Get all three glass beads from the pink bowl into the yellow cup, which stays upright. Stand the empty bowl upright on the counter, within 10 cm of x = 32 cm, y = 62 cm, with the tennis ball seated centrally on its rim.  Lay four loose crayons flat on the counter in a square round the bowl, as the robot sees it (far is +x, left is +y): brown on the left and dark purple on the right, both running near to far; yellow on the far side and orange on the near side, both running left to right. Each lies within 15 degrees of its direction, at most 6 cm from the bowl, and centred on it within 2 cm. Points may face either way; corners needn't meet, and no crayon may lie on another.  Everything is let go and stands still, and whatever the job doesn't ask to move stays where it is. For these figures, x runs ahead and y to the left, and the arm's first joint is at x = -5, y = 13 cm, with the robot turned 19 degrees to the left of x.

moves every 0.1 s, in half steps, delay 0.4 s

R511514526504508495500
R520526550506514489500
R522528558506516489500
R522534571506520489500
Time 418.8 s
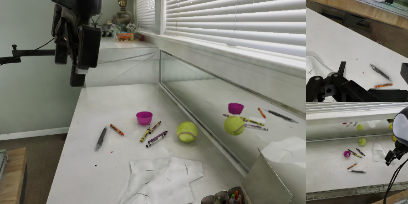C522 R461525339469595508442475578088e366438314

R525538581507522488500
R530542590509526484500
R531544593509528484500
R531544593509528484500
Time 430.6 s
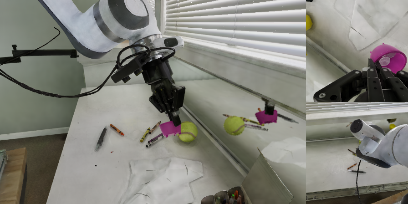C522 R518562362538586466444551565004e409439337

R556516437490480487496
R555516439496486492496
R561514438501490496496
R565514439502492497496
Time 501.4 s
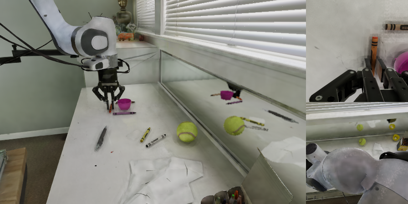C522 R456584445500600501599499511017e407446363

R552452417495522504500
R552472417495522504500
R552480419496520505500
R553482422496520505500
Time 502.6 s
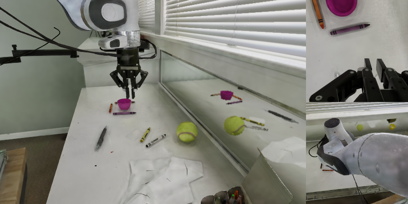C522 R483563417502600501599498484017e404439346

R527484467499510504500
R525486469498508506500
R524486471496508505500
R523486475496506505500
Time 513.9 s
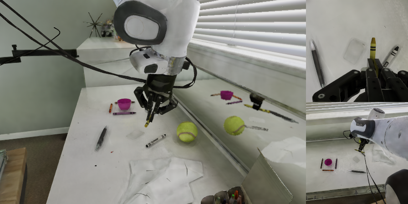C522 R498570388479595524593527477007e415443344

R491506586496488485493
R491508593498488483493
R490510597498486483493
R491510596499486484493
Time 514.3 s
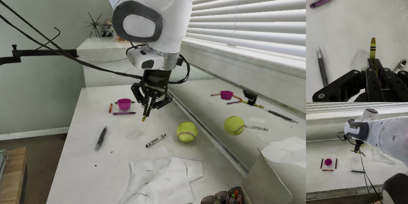C522 R495569398479595522595525482007e414443346

R491512596499486484493
R493512597499486484493
R494512595499486484493
R493512600500486483493
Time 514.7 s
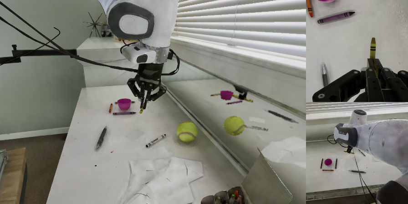C522 R491569412483597519598519490007e413443349

R492514601500486483493
R493514600500486483493
R492524598502486484493
R494534595502486484493
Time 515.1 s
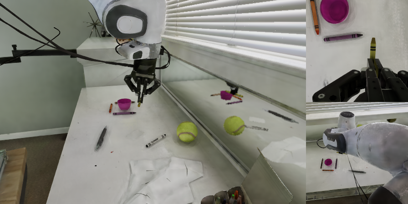C522 R488569425488598518599513497007e413444353

R496540589502486487493
R502536568501490488493
R507542548502494491493
R510546530503496492493
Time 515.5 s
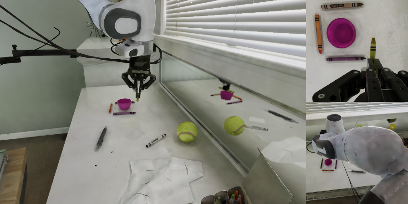C522 R485570438493598517600506505007e413446358

R510548520503498492493
R508546516502498494493
R505540516502496494493
R504534518504496495493
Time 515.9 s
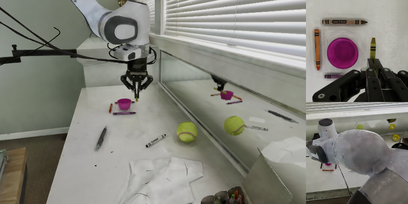C522 R484575446495599516600503509007e414449363

R504528518504496495493
R504524518504496495493
R505524516504496495493
R505526516504496495493
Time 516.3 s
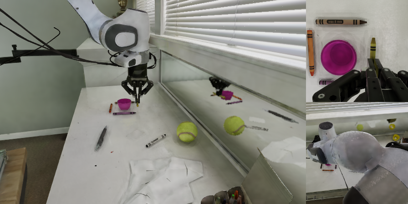C522 R484580446496599516600503509007e416451366

R505522516504496495493
R504518515504496495493
R504512515505496496493
R505508514505496496493
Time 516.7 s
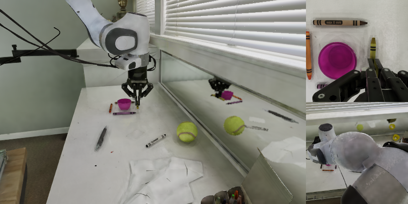C522 R484582447496599515600502509007e417453367

R505508514505496496493
R503508512505496496493
R502508511
R500506507
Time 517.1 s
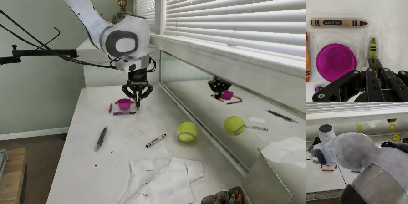C522 R484584447496599515600502510007e417453368

R499504504
hold
hold
hold
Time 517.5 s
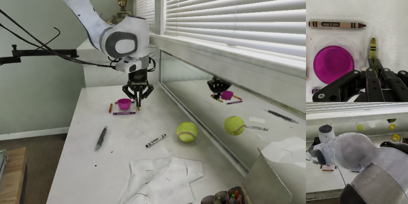C522 R485584448498599517599500511007e418454368

hold
hold
R498498499500500500514
R498498499500500500510
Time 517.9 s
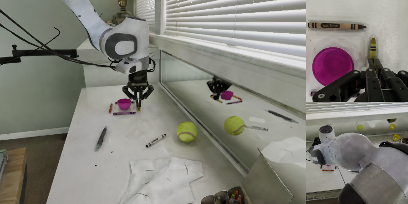C522 R485585448498598517599500511007e418454368

R498498499500500500509
hold
hold
hold
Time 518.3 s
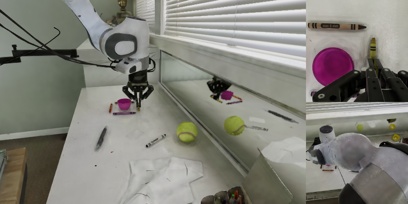C522 R485585448498598518599500511016e418454368

hold
hold
hold
hold
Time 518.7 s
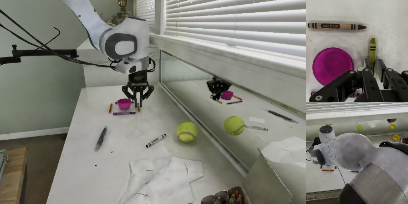C522 R485585449498598518599500511017e417453368

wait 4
R501466496498498499500
R502434494497494498500
R517408463492482494500
R531394431486470492500
R543412405484468491500
R546436395484468491500
R544460391483470492500
R541478391483470492500
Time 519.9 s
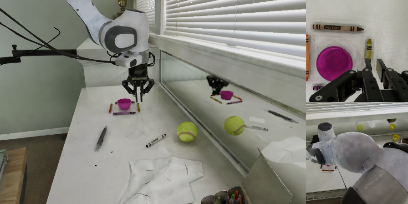C522 R487575447499598517598498517017e415451365

R540484393484470491500
R540484395484470491500
R526490422488478493500
R526486422488478493500
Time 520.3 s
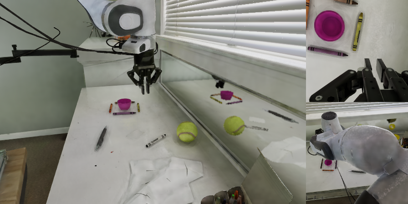C522 R495565435502599513595494532017e413446358

R528484419488476493500
R535482406487474490500
R527486420489480494500
R529484417489480492500
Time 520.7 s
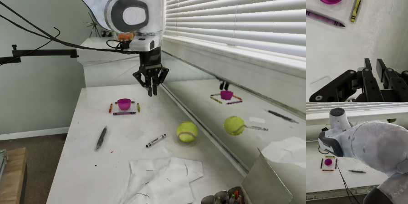C522 R501563424505599510590491543017e412444353

R532484417489476492500
R538482409488472489500
R529486427492480491500
R532484424493480490500
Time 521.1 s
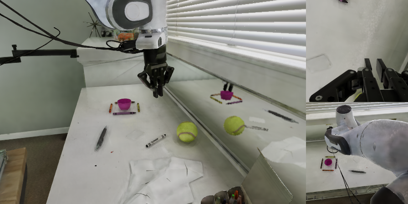C522 R506561414508599508585489552017e412443350

R534484421491476488500
R538484416491474486500
R531488428491478488500
R528488436493482490500
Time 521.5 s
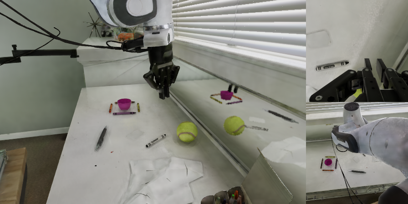C522 R511558404511599506578488561017e411442346

R523490445494482491500
R523492449493484492500
R520494453493486492500
R518494456493488492500
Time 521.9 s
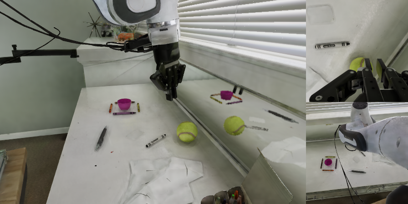C522 R516556394515599506571485569017e410441343

R515496464495490494500
R513496465495490494500
R512496467495490494500
R513496470494492495500
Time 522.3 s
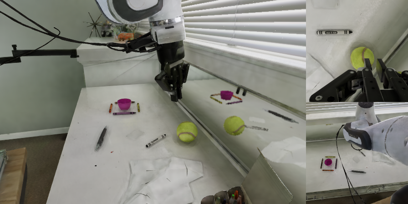C522 R519554389517598507566484573017e409440342

R510496470494492495500
R509498474494494495500
R505500479495496496500
R506500482495496496500
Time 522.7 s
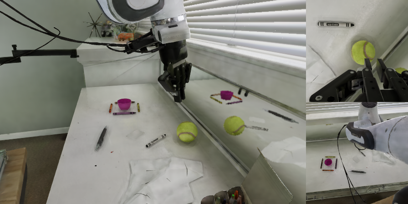C522 R521554386518598507563483576017e409440341

R504502485495496496500
R504502485495498496500
R504502485495498496500
R502502487
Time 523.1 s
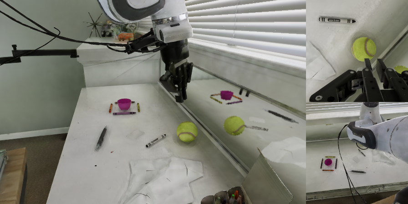C522 R521553385519598507562483577017e409440340

R502500491
R501498496
hold
hold
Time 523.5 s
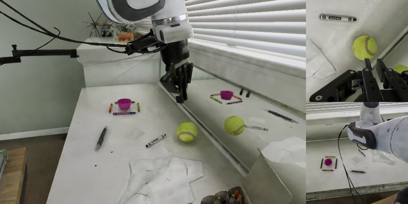C522 R522554383520598506561483578017e409440340

hold
hold
hold
R505532504500502500540
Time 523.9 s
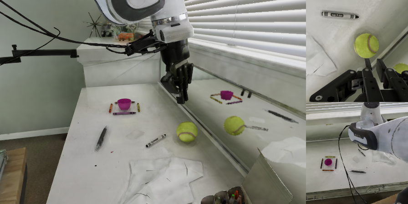C522 R522553383520598505560483578017e409440340

R511560506500502500540
R512560504500502500540
R518578506500502503540
R524586508500502503540
R526590512502502501540
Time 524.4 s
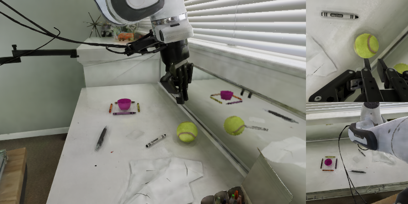C522 R522555383521598505560483578029e410440340

R526574512502502501531
R523566512503500502522
R524554511503500502512
R526546512
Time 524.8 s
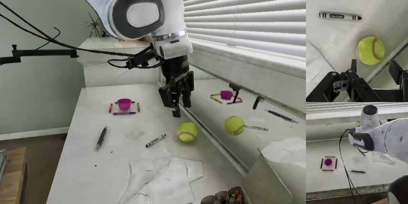C522 R523565382521598504561484577067e414442344

R527542510
R526538512
R524534511
R524532511
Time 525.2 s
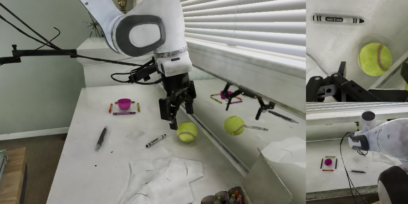C522 R523573383520598504562484577088e419445347

R523528509
R523528509
R523528509
R520524510
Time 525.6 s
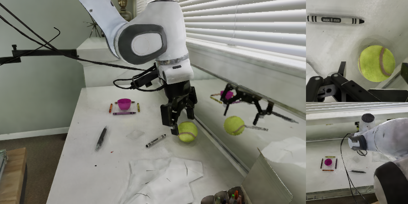C522 R524577383520598504562484576088e421447349

R518518509
R518514509
R518510509
R517510508
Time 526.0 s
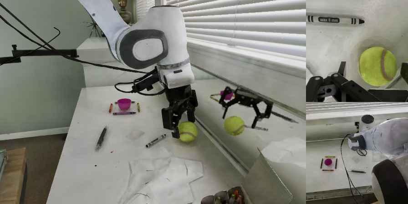C522 R525580383520598504562484576088e423448350

R517510508
R515510506
R511508506
R505506504
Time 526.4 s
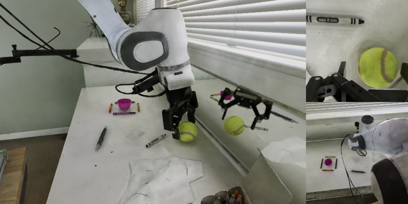C522 R526580383520598504562484576088e424449350

hold
hold
R496496499
R497496498
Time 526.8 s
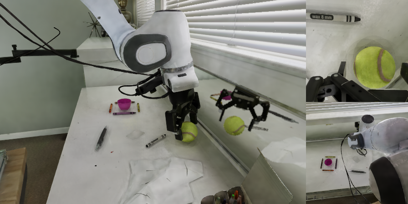C522 R528582384520598505562484577088e425450351

R496496499
R496496499
R496496499
R496496499
R496496499
R496496499500500500460
R496496499500500500460
R496496499500500500460
R494498498500500500460
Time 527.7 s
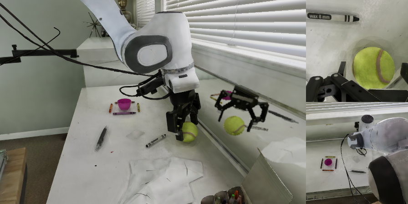C522 R528582385520598505561484577088e426450351

R494500498500500500460
R494500498499500502460
R495500496500500500460
R497500498500500500460
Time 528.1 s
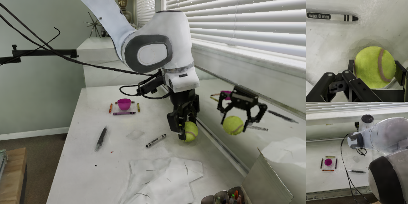C522 R528582385520598505561483577063e426450351

hold
hold
hold
hold
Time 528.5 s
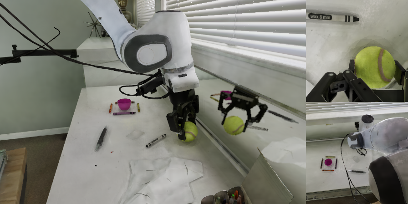C522 R527582384520598505561483577063e425450351

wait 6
R497474500
R491450498
R484416495
R473394493
R474414491
R477444491
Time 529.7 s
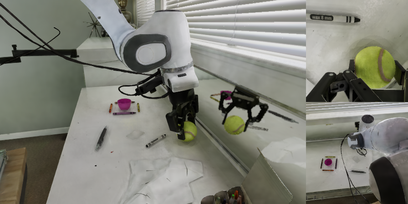C522 R528580385521598506561483577063e423449350

R482478491
R487502490495504504490
R493510492495504504490
R498506496
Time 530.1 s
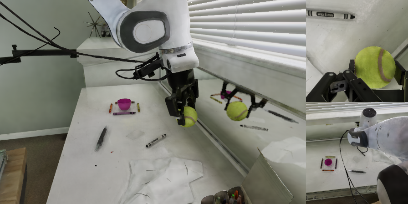C522 R526566385521597507560481578063e418445346

hold
R506500499
R506500502
R506500502
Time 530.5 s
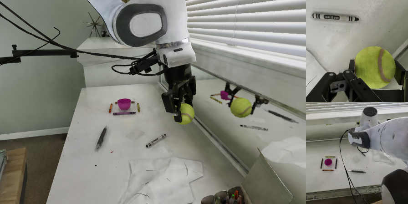C522 R524567384520598506561483577063e416443345

R506500502
R506500502
R506500502
R506500502
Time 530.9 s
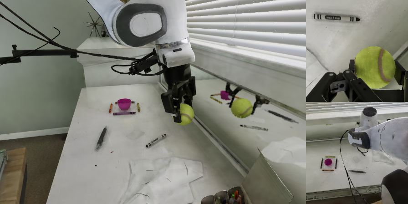C522 R524567383520598505562484577063e416443345

hold
hold
hold
hold
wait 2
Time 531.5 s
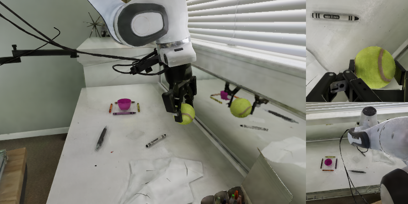C522 R524567384520598505562484577063e416444346

R479498522
R459496545499500504490
R441494566
R446492557
R442488559499502504490
R437486555500502507490
R429486562500502507490
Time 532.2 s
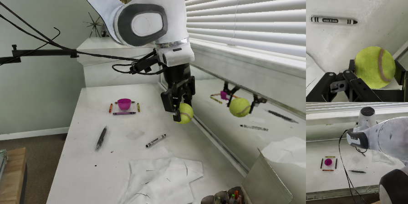C522 R522567388518598504562485577063e416444346

R441486549
R441486553499500504490
R438486554501500506490
R429486562501500506490
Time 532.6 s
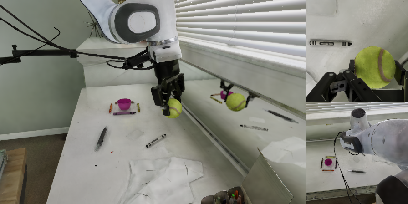C522 R514567398515599503563488577063e414443348

R444486548
R442486552499500504490
R439486555499502504490
R434484563500502507490
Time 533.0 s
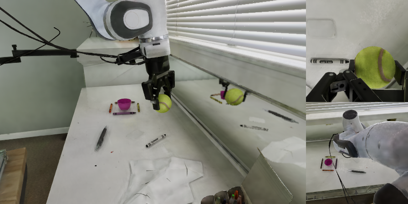C522 R507566406513599503563490577063e412443349

R446486549
R445486554499500504490
R443486557501500506490
R434486566500500507490
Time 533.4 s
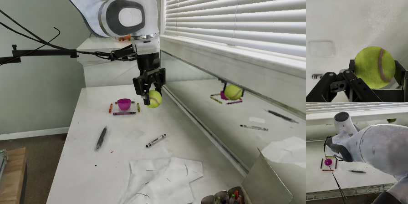C522 R499566415510599502564492577063e410442351

R448488553
R446490557501502506490
R445492561500502507490
R439496569500502507490
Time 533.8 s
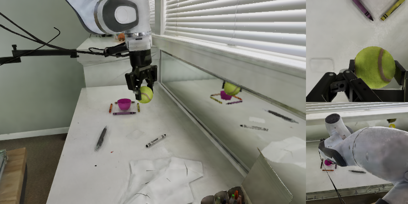C522 R491565423507600501563494577063e408442352

R450498557500502507490
R449512562500502507490
R448522563501502508490
R447528565501502508490
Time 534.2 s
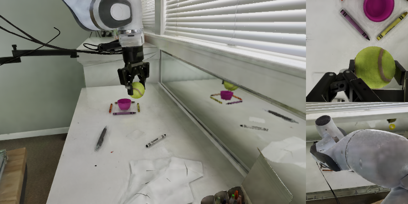C522 R483563431505600500564497577063e407443354

R457524555502502507490
R467532541502502507490
R479538529502502507490
R483542522504502505490
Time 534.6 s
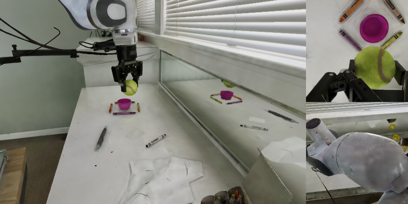C522 R476565439503600499563499577063e407444357

R486540522505502506490
R487536525506502505490
R488530526508502503490
R490524527509502502490
